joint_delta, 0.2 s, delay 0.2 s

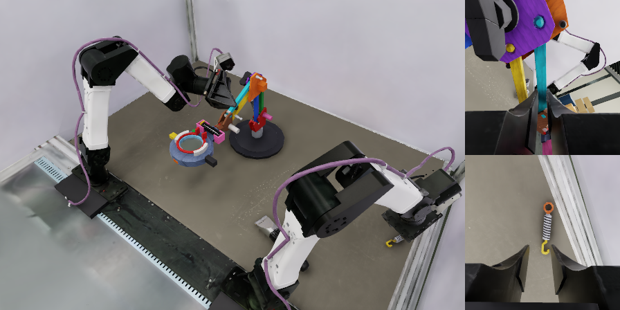R joints -31 100 61 -16 -6 -5, 356 -499 60, 53 -20 -82, -40 -91 -4, 33. L joints -16 110 52 77 65 -79, 344 32 228, 14 -98 14, -48 5 88, 11. Camera -230 -399 776, 54 42 -73, 60 -80 -1

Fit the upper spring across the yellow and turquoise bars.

R501529546478537512501 L500500500500500500489
